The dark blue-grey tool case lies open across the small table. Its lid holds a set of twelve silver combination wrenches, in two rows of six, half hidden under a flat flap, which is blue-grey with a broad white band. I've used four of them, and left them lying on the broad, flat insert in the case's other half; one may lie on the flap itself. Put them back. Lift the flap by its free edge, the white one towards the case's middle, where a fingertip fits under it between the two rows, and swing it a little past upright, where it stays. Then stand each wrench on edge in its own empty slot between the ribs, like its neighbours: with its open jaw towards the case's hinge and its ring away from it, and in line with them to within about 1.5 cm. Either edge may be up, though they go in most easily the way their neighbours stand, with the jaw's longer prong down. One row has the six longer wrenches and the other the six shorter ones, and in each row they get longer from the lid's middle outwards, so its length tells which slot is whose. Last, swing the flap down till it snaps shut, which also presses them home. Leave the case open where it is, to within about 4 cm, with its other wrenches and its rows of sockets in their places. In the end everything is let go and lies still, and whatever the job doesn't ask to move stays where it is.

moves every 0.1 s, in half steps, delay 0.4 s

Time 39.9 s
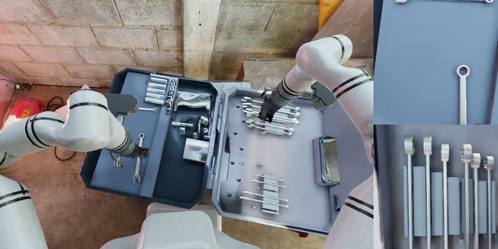C571 R563667315496600501482500402004e583580265 L461662279500600500600500495019e410591268

L496502501
L496502501
L496502499
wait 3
R500510500 L498512500
R500516500 L498520500
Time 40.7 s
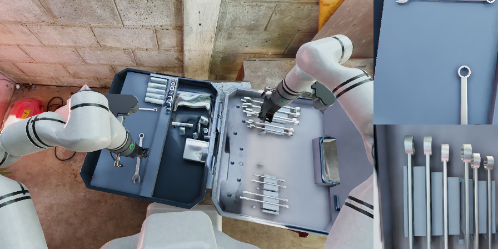C571 R563667315496600501482500402004e583580265 L460662279500600500600500495019e410591268

R500516498 L502518498
R502514498 L502516498
R502514498 L502514500
R504514497 L502514500
R502510498 L502508500
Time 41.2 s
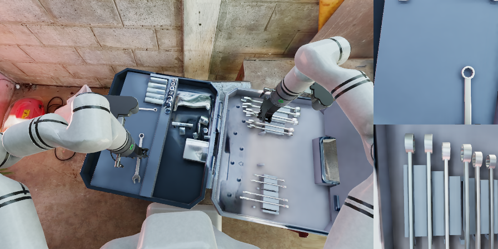C571 R563668315496600501482500402004e583580265 L460665279499600500600501495019e410592268

R502510498 L502508498
R502512498 L502508500
R504510497 L502506500
R504510497 L502502500
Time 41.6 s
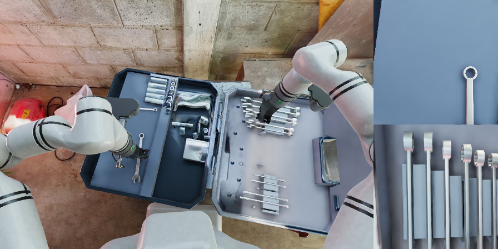C571 R563670315496600501482500402004e583581266 L460667279499600500600501495019e409594268

R502510500
R502508500
R502506498
R504504497
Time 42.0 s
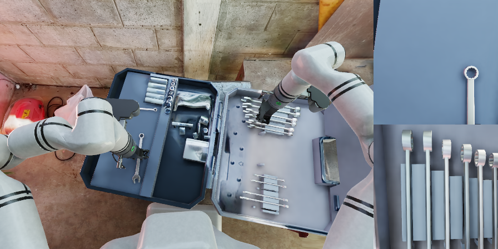C571 R563671315496600501482500402004e583582266 L460668279499600500600501495019e409594268

R504502499
R504502499
hold
hold
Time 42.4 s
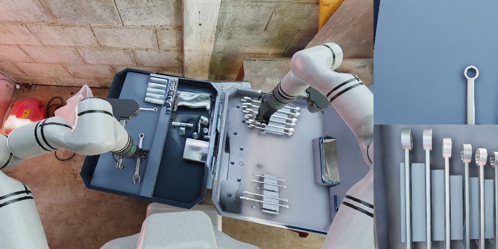C571 R562672315496600501482500402004e583582266 L460668279499600500600501495019e409594268

hold
R502502498500500498514 L502502500500502500482
R502502500500500498505 L502502500500502500482
L502502500500500500491
L502500500500500500493
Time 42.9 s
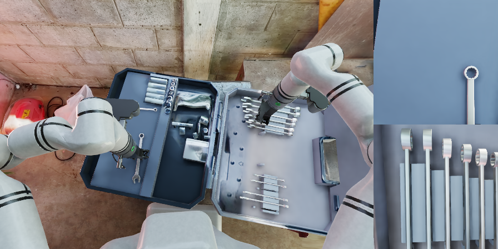C571 R563673315496600501482500402004e583583266 L460668279499600500600501495019e409594268

R496498499 L502500500500500500493
L502500500500500500493
hold
R500484502 L502488500
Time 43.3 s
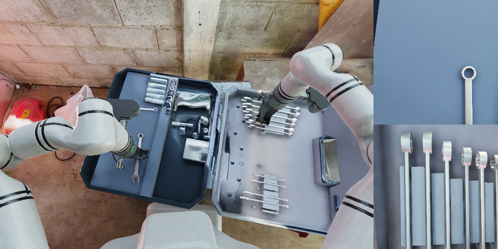C571 R563673315497600501482500402008e583583266 L459668279499600500600501495008e409594268

R500470500 L502476500
R502448502 L502450502
R504432501 L501432504
R503454504 L501454506
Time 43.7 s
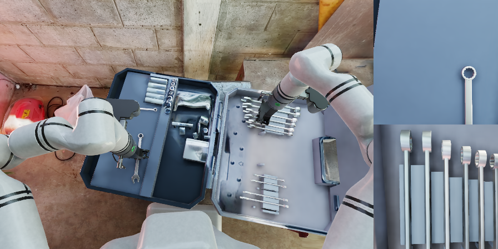C571 R563673315497600500482500402008e583582266 L460668279499600500600501495008e409594268

R501484504 L501484504
hold
hold
hold
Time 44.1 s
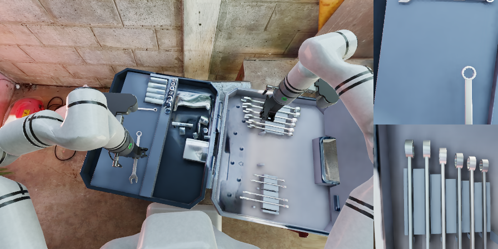C571 R563663314497600500483500402008e582578265 L460659279499600500600501495008e411589268

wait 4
R489494494504492501515 L513496506501502492493
R480488487509482503515 L528494511499504484493
R475484482513474502509 L539494516496502478493
R474482478514470502500 L543494517494502477493
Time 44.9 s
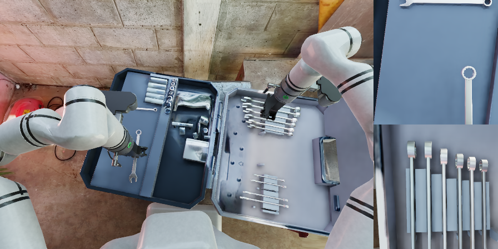C571 R563662315497600500482500402008e582577264 L460658279499600500600501495008e411588268

R472480476514468502500 L548492518496502474493
R472480478514468502500 L552492519495502472493
R470480479516468501500 L552492519495504472493
R470480477516468501500 L554492519493502473493
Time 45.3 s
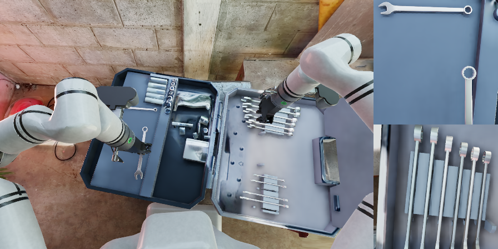C571 R558660312495600506497506400022e586574261 L466657281510599499599490492008e409590268

R470480477514466502500 L554492519493502473493
R470480477515468504500 L554492519495504472493
R470480477515468504500 L554492519495504470493
R469480475514468502500 L554492519493502471493
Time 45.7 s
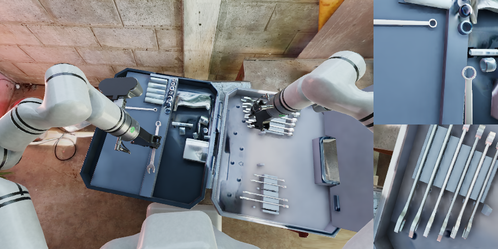C571 R551655307491598515521517404022e591569254 L476654286529596496595471489008e408594267

R468482477514468502500 L554492519493502473493
R468482477516468501500e520500476 L554490519495504472493
R467482475515468504500e520502476 L554490521495504470493
R471484475514468502500 L554490521493502471493
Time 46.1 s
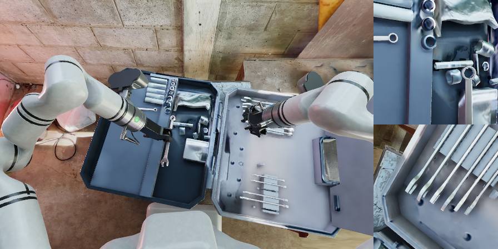C571 R544651302484596523544527414022e595566248 L487652290547588492587452487008e409600268

R469482475514470502500 L556490519493502473493
R467480475515468504500 L556490519493504473493
R467482475515468504500 L554490519493504473493
R469484475514470502500 L556490519493502473493
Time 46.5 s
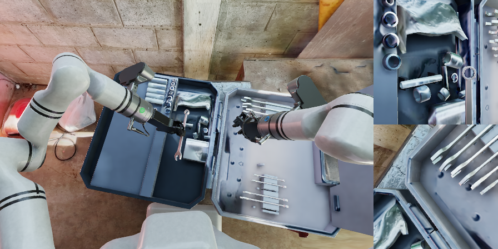C571 R536647297476593528563537432022e598565243 L498650294563577487575436486008e412607269

R467484475513468502500 L555494515496502474493
R468484477513468502500 L553496511496504478493
R482492487507484503500 L531498505496502489493
R482504491506488501500 L528502499497500494493
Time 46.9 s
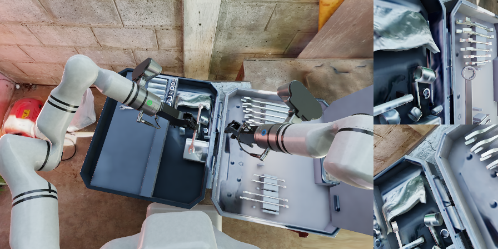C571 R529643292467589532576545454022e601564238 L508648298576563483561422486008e418612270

R475508494508484501500 L530506497499500494493
R474506492506484501500e505518515 L528508497
R484510499502492502500e503520518 L516502497
R492520501 L508494497
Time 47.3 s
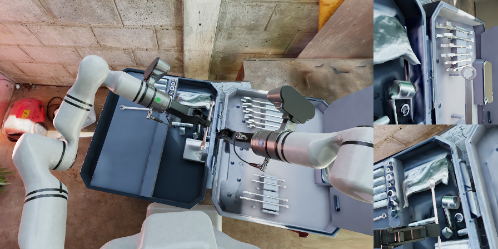C571 R523640288460586532583549472022e602564236 L516647300582553480551415487008e423616271

R492520501 L506490497
R490514500 L506492499
R490510502 L506492499
R492510501 L504492499
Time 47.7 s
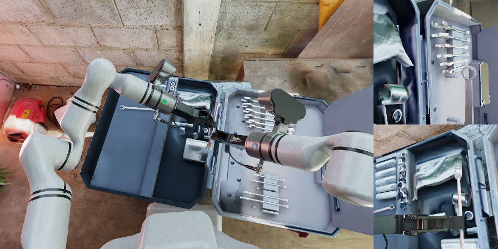C571 R519642288458585532584550480022e602566238 L521648300583551480550414488008e425617271

R492510501 L504492499
R492510501 L504492499
R496506499 L504494499
R498504498 L502496502
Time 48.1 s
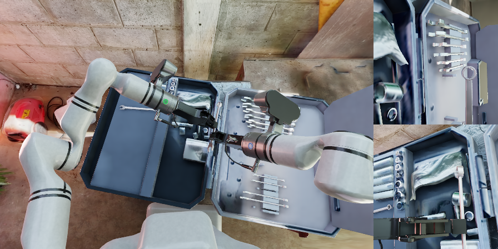C571 R518644289458585532584550480022e601568241 L521646299583551480550414488008e425617271

L502498502
hold
hold
hold
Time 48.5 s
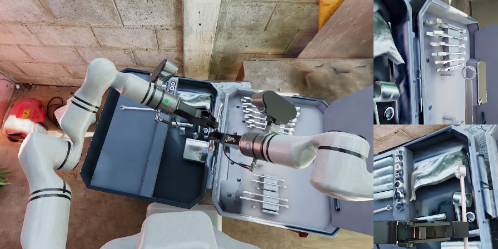C571 R518646289458585532584550480022e601569242 L522645298583551479550414487008e425616271

hold
hold
hold
R500500500500500500479
R500500500500500500479
R500500500500500500490
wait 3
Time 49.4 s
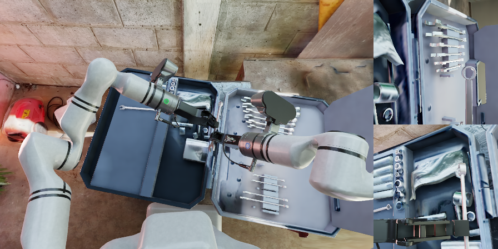C571 R517646289457585532584550480007e601569242 L522645299584551480550414487008e425616271

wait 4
L500500500500500500514
L500500500500500500509
L500500500500500500506
hold
hold
hold
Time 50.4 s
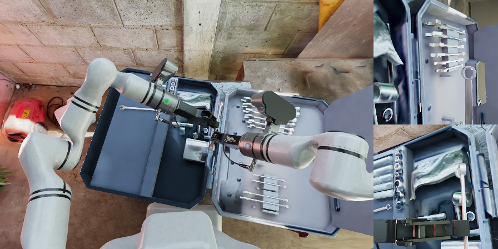C571 R517646289457585532584550480004e601569242 L522645299584551480549414487013e425616271

R511500494498504498497 L483490505
R522502488498506498497 L467482508500502500500
R531504482493516495497 L452482514505506505500
R532506476491524493497 L448486517510512508500
R527506471488526492497 L450492519514518510500
R527508467486530490497 L452500518517522513500
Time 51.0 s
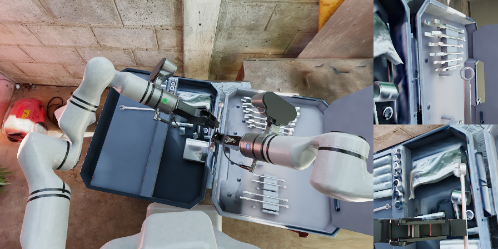C571 R518646288458585531584550479004e601568242 L520644299584551479549414487017e425615272

R524506465486532488497 L454510502517526517500
R522506464488530488497 L455510485519526517500
R520508462486530490497 L452512480519528517500
R520510462484530491497 L448516483521528517500
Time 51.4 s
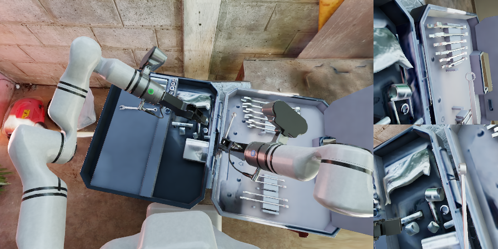C571 R524648283467589530580543458004e600565239 L510642302578557475551418474017e427607274

R520510464484532489497 L451514488519528517500
R520508464486532488497 L450516492521528517500
R520506464486530490497 L451514498519526517500
R520508464484530491497e480502524 L447516501521528517500
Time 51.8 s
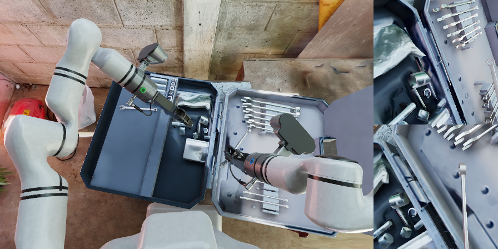C571 R529650275481595526569532435004e595561242 L500645299565570470552430452017e432598276

R520508464484532491497e478506526 L450514507521526517500
R520510462484532491497 L449514511521528517500
R522510462484532491497 L450512517521528517500
R522508462484532491497 L451510521519528517500
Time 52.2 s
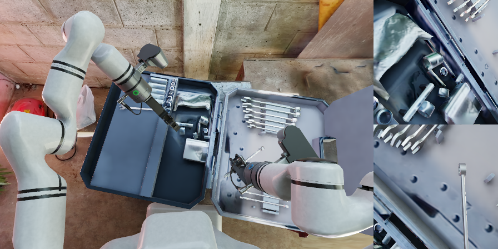C571 R534652267494598518552519416004e590559247 L490649298550581469547445431017e433594276

R520508464484532491497 L452510527519526517500
R520508464484532491497 L454508530521526517500
R522510462484534491497 L455506536521528517500
R522510462484534491497 L454506540521526517500
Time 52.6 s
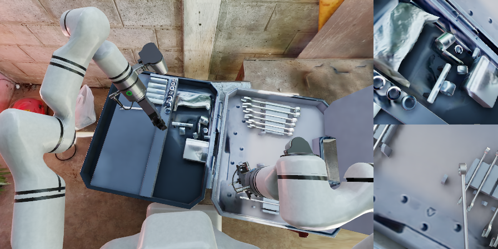C571 R539654259503600507530505405004e587560251 L480652301534590473535462415017e434590276

R522514464484532491497e491486495 L457504544521526517500e504486497
R522518464484530491497e490484492 L456504548523528514500
R516528475491522495497 L465502547520522513500
R515538481495512497497 L470504538514516512500
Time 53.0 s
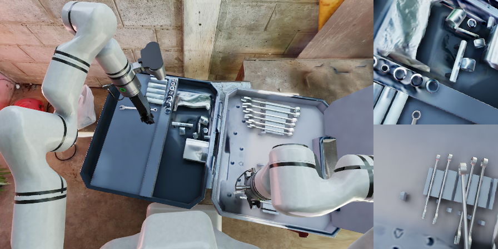C571 R543656251510599493505493400004e585560252 L470654307518597482520478404017e437587275

R517536483495508497497 L475504531510512508500
R510526486e494494499 L486504523507508505500
R505512493e491486493 L490512514507506505500
L491516508505506505500
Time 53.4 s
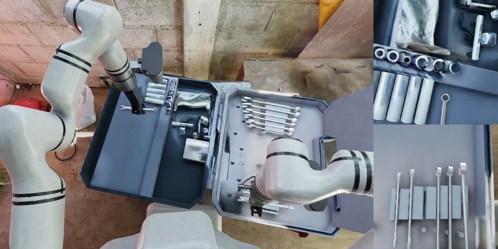C571 R547661244513598482486484402004e584559252 L462656316506600494503494400017e437585275

L487518504503504504500
L489514506502502502500
L491512506502502502500
L490512504
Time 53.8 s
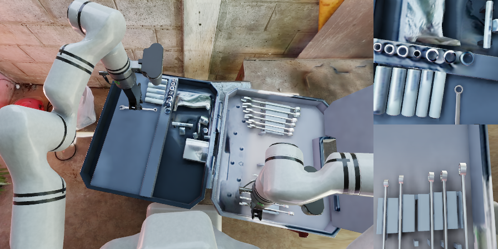C571 R549666242513597480483482403004e583559253 L460657320502600499496499400017e437585275

L490512504503502504500
L489510504
L492508503502502502500
Re495492495 L492506503
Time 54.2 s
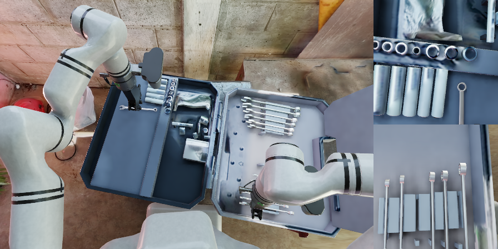C571 R549666242513597480483482403004e583559253 L459660321501600501493501400017e435587275

Re495492495 L494502501
L494500501
L496500501
L496502501
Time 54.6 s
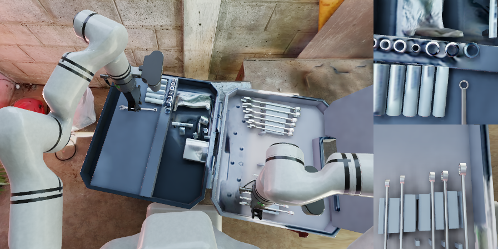C571 R549666242513597480483482403004e583559253 L458662321500600502492502400017e433588275

L496502501
hold
hold
hold
R498508500 L500512500
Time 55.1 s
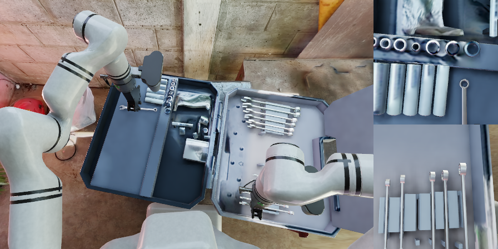C571 R549666242513597480483483403004e582558252 L457662322500600502492502400017e433588275

R498516500 L500520502
R500514498 L500520500
R501512496 L502516500
R499510496 L502516500
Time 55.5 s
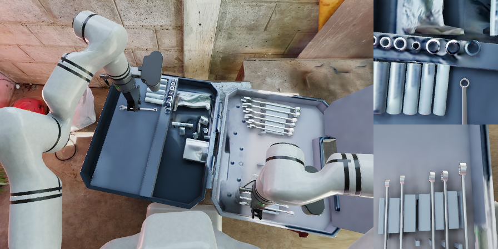C571 R549666242513597480483483403004e582558252 L457662322500600502492502400017e433589275

R499510496 L502514498
R501508496 L502510498
R501508496 L500508500
R501510496 L500510500
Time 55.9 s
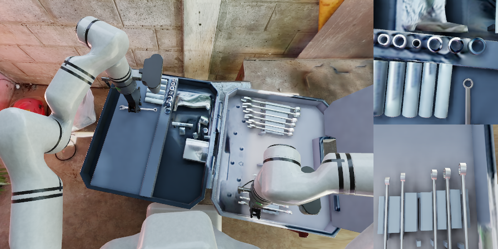C571 R549668242513597481483483403004e581559254 L457666322500600502492502400017e432591275

R499508496 L500510498
R499508496 L502506498
R500508498 L502504500
R500506500 L502504500
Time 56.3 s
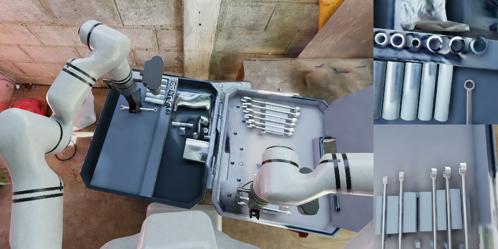C571 R549670242513597481483483403004e581560255 L457668322500600502492502400017e432592275

L502504500
L502504500
L502504500
L502504500
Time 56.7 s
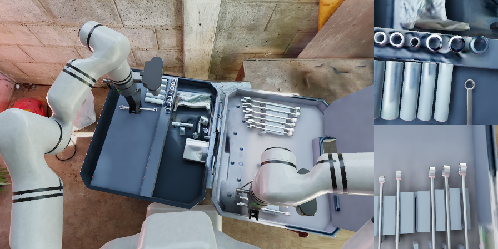C571 R548671241513597480483482403004e580560255 L457668322500600502492502400016e431592275

L502504500
L502504500
L502504500
R502502500500500500514 L502504500500500500484
R502502500500500500506 L502504500500500500484
R500500500 L502502500500502500493
L502502498500502500495
L502502498500500500495
L502502498498500500495
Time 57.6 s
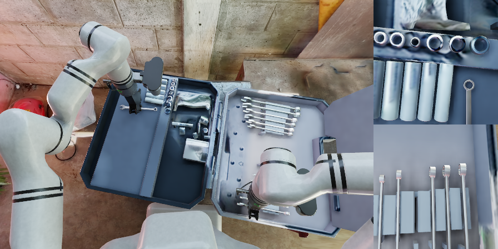C571 R549671242513597480483482403008e580560255 L457668322500600502493502400007e431592275

hold
R499486504 L502490498
R497472507 L502478498
R494452513 L502450500
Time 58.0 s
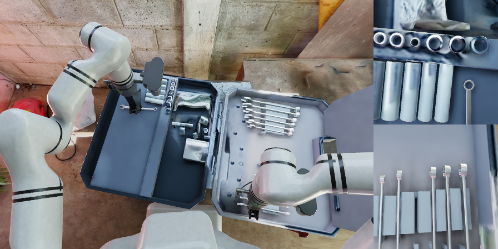C571 R549671241513597480483482403008e580560255 L457668322500600503492503400006e431592275

R491436516 L502430502
R494458513 L506450501
R497486507 L506480501
L504496499
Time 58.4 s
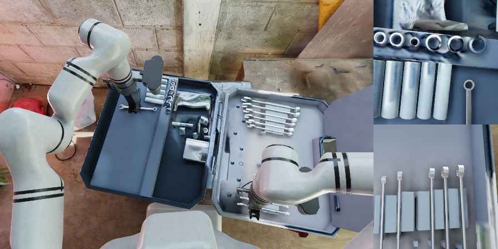C571 R548667242513597479483482403008e581558254 L457666322499600501492501400006e433591275

L504496499
L504496499
L504496499
hold
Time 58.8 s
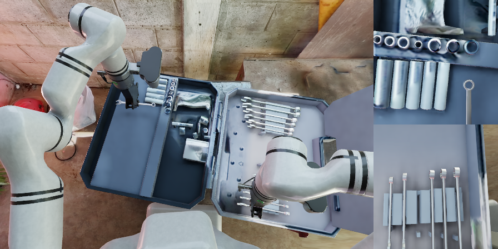C571 R547661243513597480483482403008e581556251 L457659322499600502492502400006e435586275

hold
hold
hold
R495496509505492503514 L512500488495492495495
R489490518507484507514 L524498476488484492495
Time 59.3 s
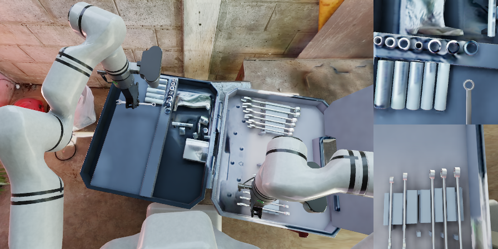C571 R547661244513597480483482403008e581556250 L457658322499600502492502400006e436586275

R484488525512478508509 L534498460482480489495
R483486529514474508500 L542500448480476487495
R481484530514470510500 L543500444477476486495
R481484532514470510500 L541500446477476486495
R481484532514472510500 L540498450477474486495
